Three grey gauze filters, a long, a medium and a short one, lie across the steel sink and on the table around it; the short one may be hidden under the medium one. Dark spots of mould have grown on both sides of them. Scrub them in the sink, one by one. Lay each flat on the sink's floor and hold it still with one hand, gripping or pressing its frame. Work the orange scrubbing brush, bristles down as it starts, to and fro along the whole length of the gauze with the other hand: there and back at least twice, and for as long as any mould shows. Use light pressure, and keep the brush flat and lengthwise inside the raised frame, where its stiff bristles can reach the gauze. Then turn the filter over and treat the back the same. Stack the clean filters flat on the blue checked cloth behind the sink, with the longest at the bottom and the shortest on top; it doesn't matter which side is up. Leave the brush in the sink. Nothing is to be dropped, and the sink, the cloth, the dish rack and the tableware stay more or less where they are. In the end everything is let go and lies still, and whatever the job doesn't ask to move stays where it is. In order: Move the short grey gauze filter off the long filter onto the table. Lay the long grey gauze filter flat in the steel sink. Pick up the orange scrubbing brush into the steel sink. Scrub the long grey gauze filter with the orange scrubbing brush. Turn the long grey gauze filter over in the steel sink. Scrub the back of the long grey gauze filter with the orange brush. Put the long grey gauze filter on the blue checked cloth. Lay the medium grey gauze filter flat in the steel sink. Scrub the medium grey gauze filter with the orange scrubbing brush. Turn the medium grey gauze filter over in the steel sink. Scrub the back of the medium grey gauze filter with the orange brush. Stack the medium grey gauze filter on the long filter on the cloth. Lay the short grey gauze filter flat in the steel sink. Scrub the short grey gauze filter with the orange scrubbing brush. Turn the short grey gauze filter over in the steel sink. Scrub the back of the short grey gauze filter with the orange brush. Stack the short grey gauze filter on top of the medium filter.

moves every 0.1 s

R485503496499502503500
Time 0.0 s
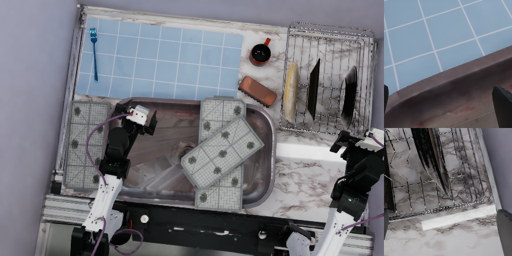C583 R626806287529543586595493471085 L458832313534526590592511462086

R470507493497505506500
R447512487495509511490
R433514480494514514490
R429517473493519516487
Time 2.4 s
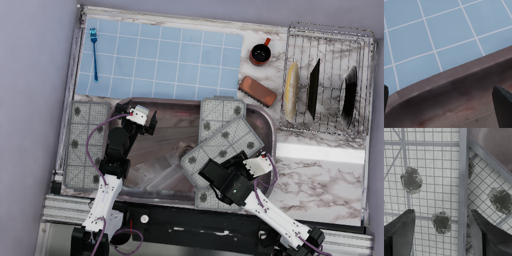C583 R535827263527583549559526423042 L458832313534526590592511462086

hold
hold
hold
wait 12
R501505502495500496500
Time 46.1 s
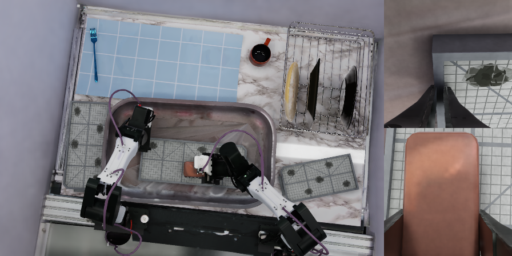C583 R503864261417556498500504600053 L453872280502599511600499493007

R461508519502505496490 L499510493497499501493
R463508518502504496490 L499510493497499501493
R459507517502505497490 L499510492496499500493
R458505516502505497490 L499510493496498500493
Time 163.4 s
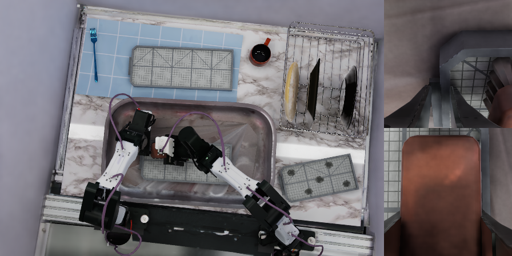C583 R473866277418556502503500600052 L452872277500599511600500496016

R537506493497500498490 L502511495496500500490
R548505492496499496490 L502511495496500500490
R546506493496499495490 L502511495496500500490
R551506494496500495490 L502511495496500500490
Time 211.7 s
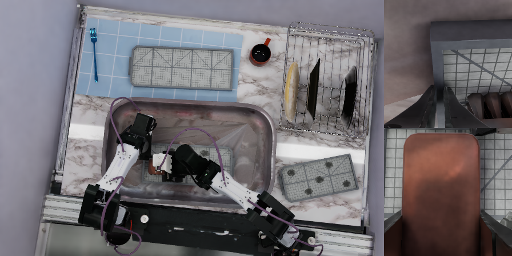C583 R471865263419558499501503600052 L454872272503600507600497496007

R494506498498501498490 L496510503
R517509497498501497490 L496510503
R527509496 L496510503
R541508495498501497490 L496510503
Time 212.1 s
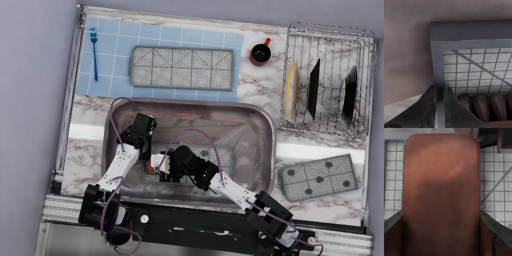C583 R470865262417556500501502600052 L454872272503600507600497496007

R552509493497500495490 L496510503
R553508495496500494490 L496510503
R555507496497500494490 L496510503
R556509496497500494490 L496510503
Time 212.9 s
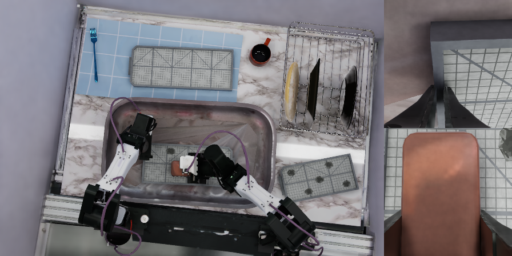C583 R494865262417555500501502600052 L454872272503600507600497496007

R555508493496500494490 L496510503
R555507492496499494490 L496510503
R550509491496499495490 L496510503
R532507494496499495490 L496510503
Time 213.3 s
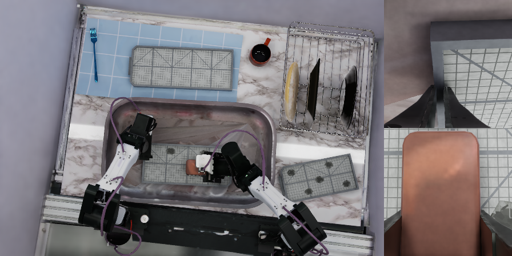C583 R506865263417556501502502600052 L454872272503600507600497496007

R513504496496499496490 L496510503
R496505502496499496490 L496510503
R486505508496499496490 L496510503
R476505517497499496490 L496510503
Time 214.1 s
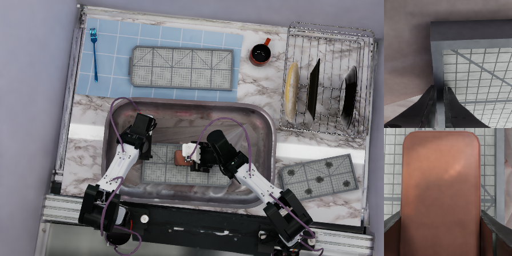C583 R494865272418557498500503600053 L454872272503600507600497496007

R471502510498502497490 L496510502
R467503503498502497490 L496510503
R457502502498501497490 L496510502
R452504501498501498490 L496510502
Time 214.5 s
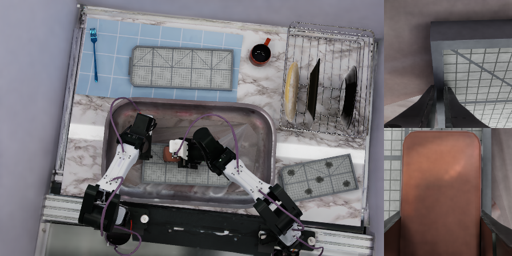C583 R483866274419558499501503600053 L454872272503600507600497496007

R466504499497501498490 L496510502
R473503500497502498490 L496510502
R476502500497502497490 L496510503
R496504499498501498490 L496510502
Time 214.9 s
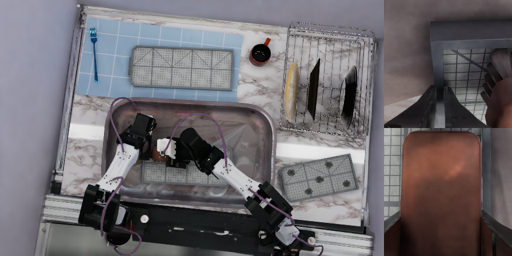C583 R474866274419558499501503600052 L454872272503600507600497496007

R517509497498501498490 L496510502
R526509495497500498490 L496510502
R539508493497500497490 L496510502
R551508494496500495490 L496510502
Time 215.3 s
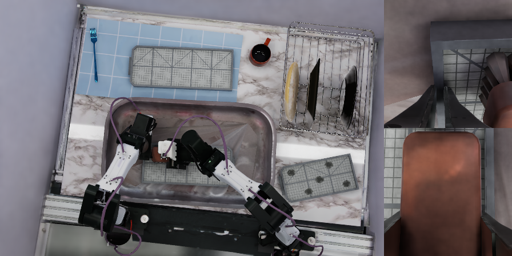C583 R476866273416555500501501600052 L454872272503600507600497496007

R549508494496500494490 L496510502
R553506496496500494490 L496510502
R553506495496500494490 L496510502
R547507493496500494490 L496510502
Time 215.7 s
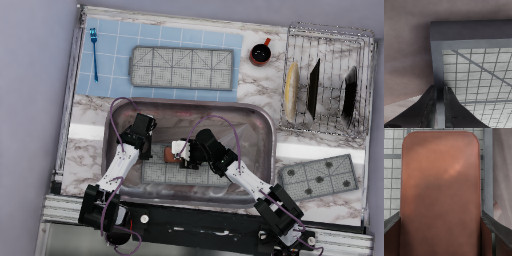C583 R487866274417555500501502600052 L454872272503600507600497496007

R551506494496500494490 L496510502
R553507493496500495490 L496510502
R547507492496500495490 L496510502
R549505492496500495490 L496510502
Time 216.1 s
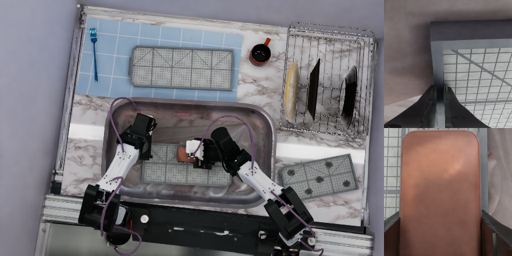C583 R498866274417555500501502600053 L454872272503600507600497496007

R546506491496499495490 L496510502
R545507489496499495490 L496510502
R536506490496500495490 L496510502
R520505486496499495490 L496510502
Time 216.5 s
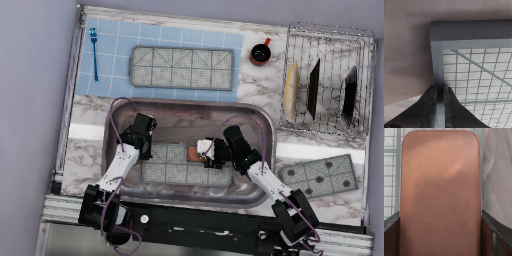C583 R506866275417555501502501600053 L454872272503600507600497496007

R507504483496499495490 L496510502
R502503481496499495490 L496510502
R502503481496500495490 L496510502
R500504479495500495490 L496510502
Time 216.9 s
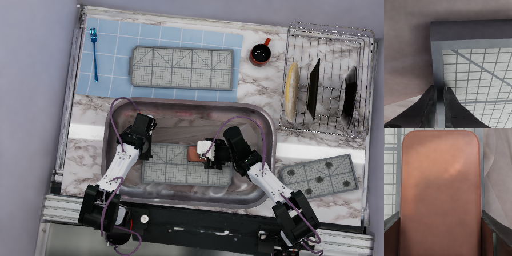C583 R507866274418557502503500600053 L454872272503600507600497496007

R498504478494500496490 L496510502
R496504477494499497490 L496510502
R495503478494499497490 L496510502
R496503479494498497490 L496510502
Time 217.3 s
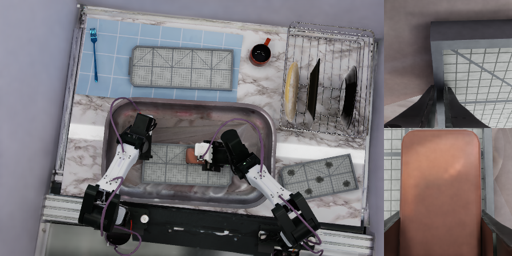C583 R505866272418558502503500600053 L454872272503600507600497496007

R498503481494498497490 L496510502
R500502483495499498490 L496510502
R502503485495499498490 L496510502
R502503486495499498490 L496510502
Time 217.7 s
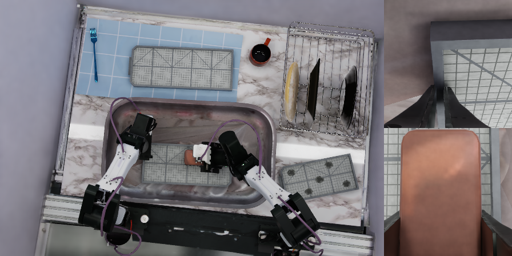C583 R504866271418558502503501600053 L454872272503600507600497496007

R500500500500500500490 L496510503
L496510502
L496510502
L496510502
L496510502
L496510502
L496510502
L496510502
L496510502
L496510502
L496510502
L496510502
L496506502501499502521
L496502502501499502521
L497500502501499502519
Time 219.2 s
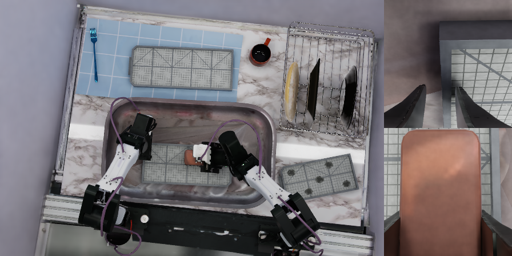C583 R504866271418558502503501600053 L453872272500600507600500496025

L500497502
R500484500 L501492503
R500468500 L501487503
R501452503 L501472503
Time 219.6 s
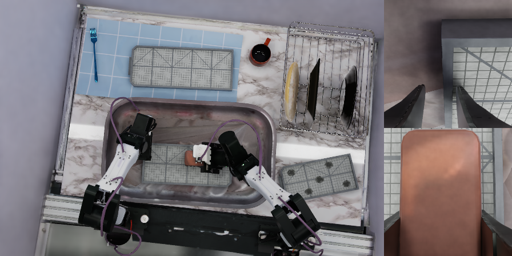C583 R504865270419559500502503600053 L453871272500600506600501496026

R502437508 L501459504
R505436525503501502490 L503454502502500498500
R512444536503501502490 L503454499503502497500
R523466552501500501490 L509467489504510495500
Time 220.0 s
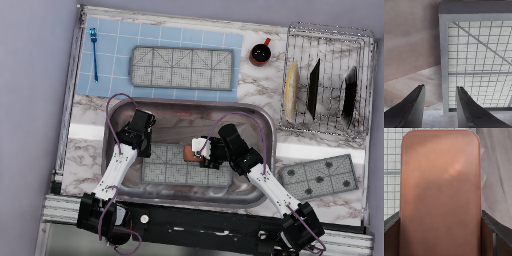C583 R504850276419559502504502600053 L453860274501600510600500496026

R533483565499500500490 L517478483505518493500
R532504562497498500490 L528487478508528489500
R529515550496497500490 L533495475510534486500
R518522528498495501490 L536499475512538484505
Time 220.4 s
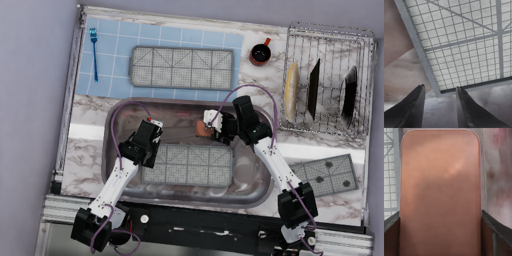C583 R514853296421562503509506599053 L460857267511598514595494471027

R509523517500494503490 L539499480514539482505
R502525509503494504490 L542497484516540480505
R500526508504495505490 L544497486517540480500
R498522507505496505490 L545496485517541479500
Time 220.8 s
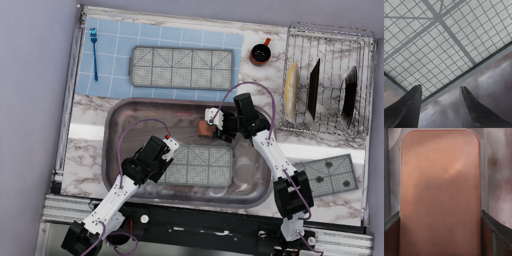C583 R516864297422563499506509599053 L470858259531594517576487436031

R498517508505497505490 L546496485517541479500
R498511509505498506490 L547495485516541479500
R498508510506498506490 L547494484516541478500
R499506506505498505517 L548493483516542478500
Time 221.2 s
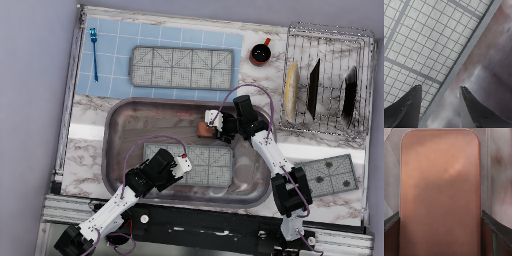C583 R515868297421561500505507600053 L480859252549586511543487411031

R499505503503498504517 L548492482517542477500
R501503503502498503517 L546491484516539478505
R501499504502498503500 L542490485515535479505
R501495505502499503500 L532489492511524483500
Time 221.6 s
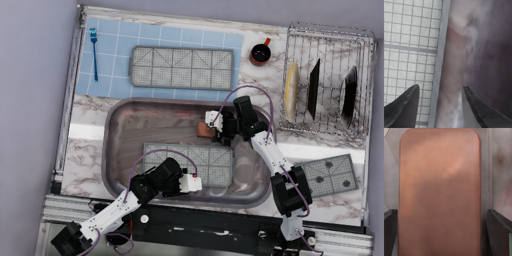C583 R515870297421561500505507600069 L490860247563578500508494400035

R501493504502498503500 L523489497507515486500
R501485505502499503500 L516490501504508490500
R502478505502499503500 L512492501503506492500
R502464505502499503500 L509494500502504493500
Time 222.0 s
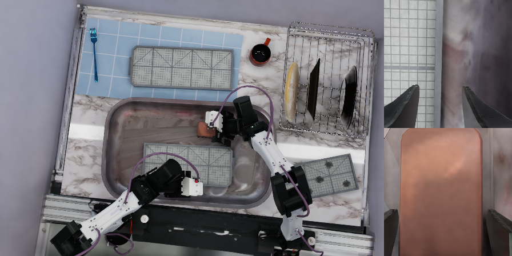C583 R515870297421561499505508600069 L493859247567575499500498400035

R501450505503499503500 L509494500501504494500
R500439507504498503500 L507495500501503495500
R501434507505499504500 L505496500500502496500
R502447506504499504500 L503497501
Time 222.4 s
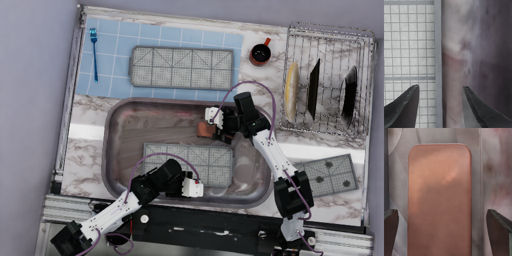C583 R515859298421561500505507600069 L495858246570571497497499400035

R503464502503499503500
R503477500502499503500
R503481501502499503500
R503480503503499503500 L498501500
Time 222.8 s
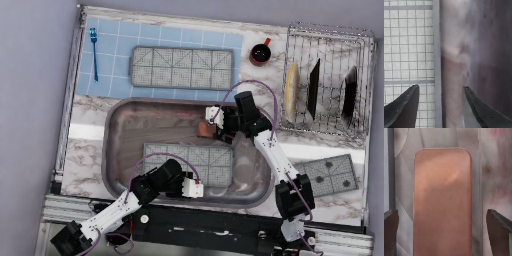C583 R515857298421561499505508600069 L496857246571571496496499400035

R502480503503499503500 L498501500
R501480503503498503500 L498501500
R500481504504498503500 L498501500
R500487504504499502500 L498501500
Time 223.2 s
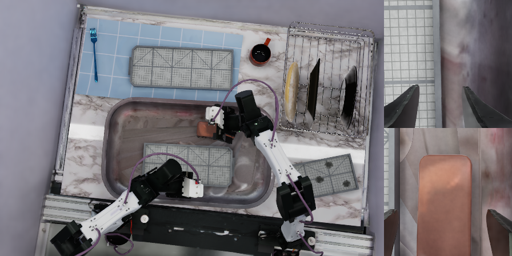C583 R515852298420559499503506600069 L496857246571571496496499400035

R501495502 L498501500
R502502501
R501505501
R501505501
R501505500
R501505500
R501505500
R500505500
R500505500
R500505500
R500505500
R500504500
R500504500
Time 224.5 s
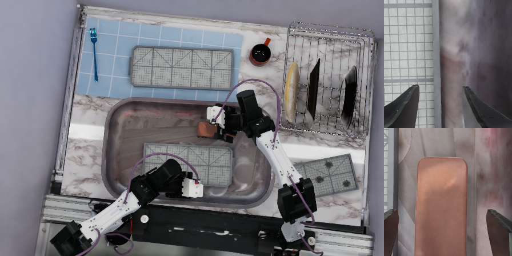C583 R515850298419559500503504600069 L495857246570571496496499400035

R500504500
R500504500
R500504500
R500504500 L499508503
R501504500 L498517505501499500500
R501504500 L499524505
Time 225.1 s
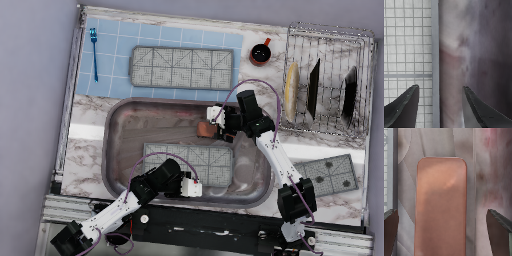C583 R515851298419559500503504600069 L494861246569572496498497400035

R500503500 L503523505
R500502500 L507514506503501497500
R500501500 L509509508504501496500
L510506508504501496500
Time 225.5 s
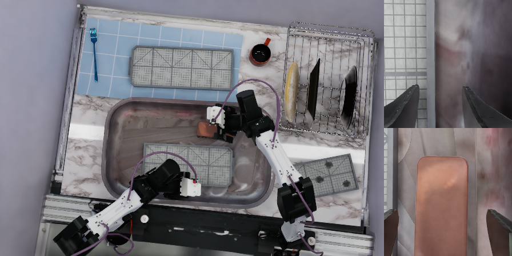C583 R515851298419559500503505600069 L493867245568573496498496400035

L509507507504501496500
L508505506503501497500
L507504506504501497500
L508504506503501497500
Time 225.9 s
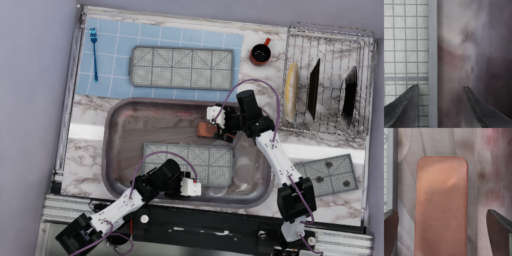C583 R515852298419559500503505600069 L493870246569573496498496400035

L506506505503501497500
L506507505503501498500
L504506504
L502506502
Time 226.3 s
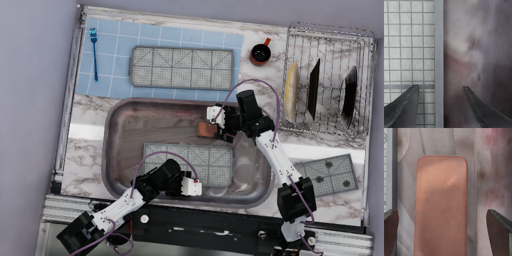C583 R515852298419559500503505600069 L495870247571571497498499400035

L501506501
L500506500
L499506500
L499506500
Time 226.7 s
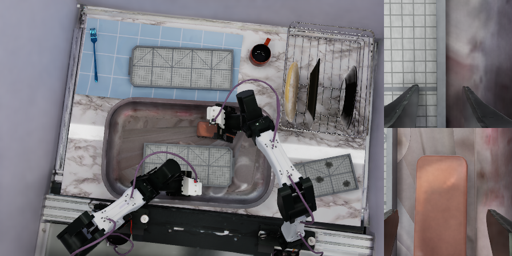C583 R515852298419559500503504600069 L495870247571570498497500400035

L499505499
L498505498
L497505498
L497505498
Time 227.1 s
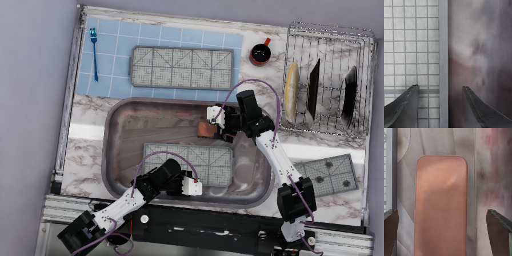C583 R515852298419559500503504600069 L496870248572570498497500400035

R510495498499508500500 L497505498499500502464
R520490495498517500500 L497505498499500502464
R534481491498528500500 L496505497498500502476
R542463496501537501500 L495506498499499503494
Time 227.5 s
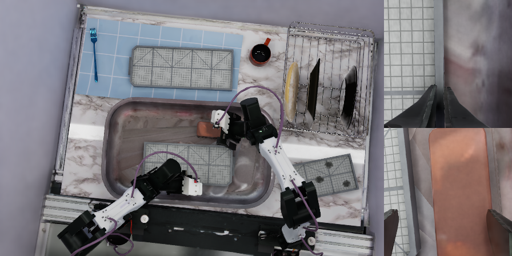C583 R522855293422563506517512598069 L496870248572569498497500400007

R545453503504542502500 L495506498499500503494
R546455506504545502500 L495506498499500503493
R548466504501546501500 L495506498
R551476500499547501500 L496505498
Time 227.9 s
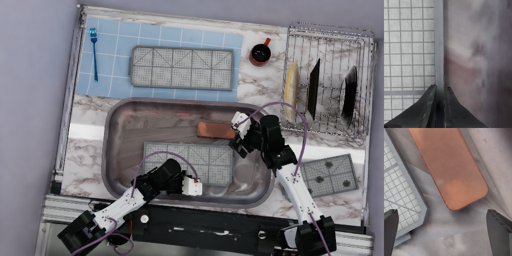C583 R535845291432563537554509584069 L496870248572569498497500400007

R553481499498547501495 L496491498
R555483498499548501495 L495476498
R557485498499548500493 L496455498
R558488496499548500500 L498436499
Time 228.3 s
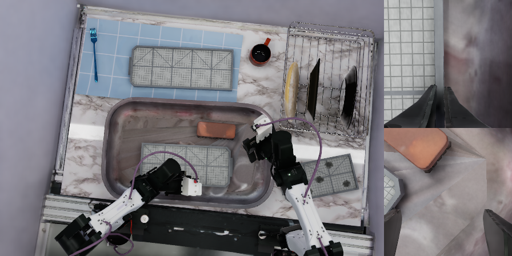C583 R551842288454565560584510554063 L494865247570572497497498400007

R560491494499548500493 L502423503
R562494490498548500495 L501420503
R563497487497548500493 L497430508500500500493
R563497485497549499500 L494439515500499501493
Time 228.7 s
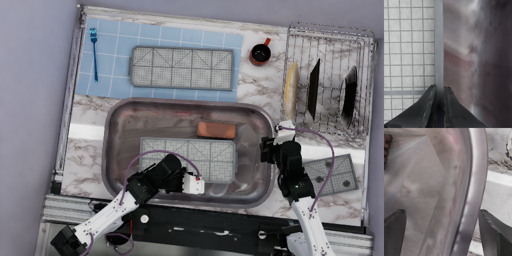C583 R567840285482566573598510515056 L496843251571571500498501400007

R563498483496549499493 L493453530501499501493
R564499482496549499500 L496463541502501500493
R565499480496549499493 L498475556503502499493
R565497479497549498500 L500481566505503497493
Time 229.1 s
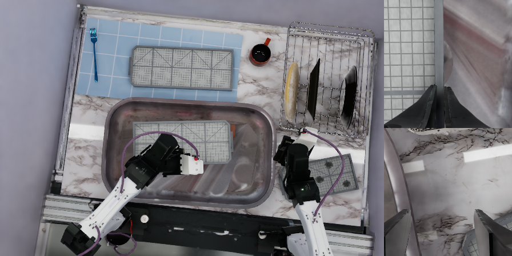C583 R584842281514571569595509471048 L493836267567574505505502400007

R562496480498548498493 L503482573507504495493
R559495481499548497500 L505482575509505494493
R556500484499548497500 L507479577511505494493
R553506485499548496500 L507478577511505493493
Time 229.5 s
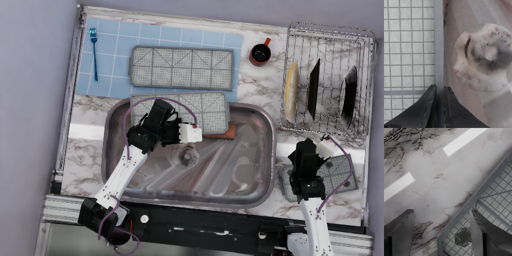C583 R599845275541574553575506434043 L491837292566575510507506400007

R548516485498548496500 L507478578511505493493
R544522485499548495500 L506479579511504494493
R537522488500544494500 L506480578510503494493
R533519490501540494500 L506481577510503494493
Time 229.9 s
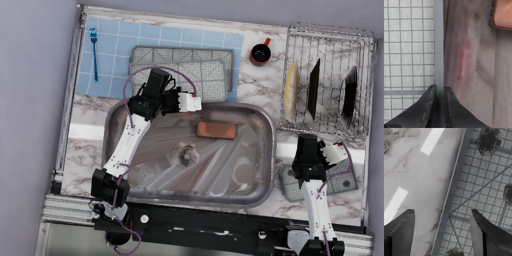C583 R609856271559577527542499409043 L490837319566573516508515401007

R525506494503529493500 L506485568507503494493
R519494497504519493500 L505489559505503495493
R514487499504511493500 L505496538501503495493
R512485500503507494500 L505501521497503495493
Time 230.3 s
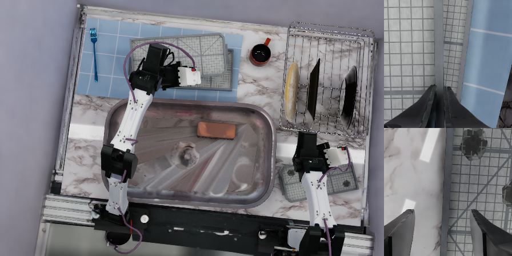C583 R612860270563576518527501404043 L490840339566572520509518402007

R511486500502505494500 L506509505492503494493
R511486499501505494500 L507513499489503494493
R509488499501504495500 L507516496487503493493
R507492498500502496500 L507515495485502493493
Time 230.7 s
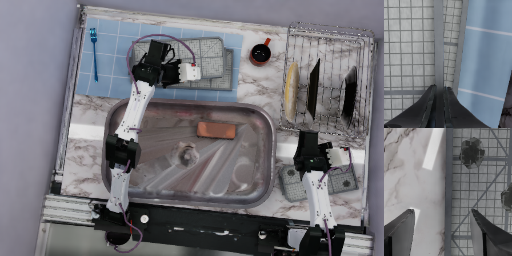C583 R614857271566573517523502403043 L490851340566574511509506401007

R504497497 L506503495489502493493
R501499498 L506490495494502493493
L506480494497502493493
L507475496500502493493
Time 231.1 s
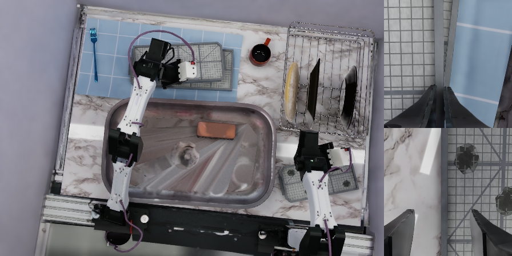C583 R615856270568572516522500402043 L489855340566575504509498400007

L508476499501502493493
L507481498501502493493
L506484498501502494493
L504490498500501496493
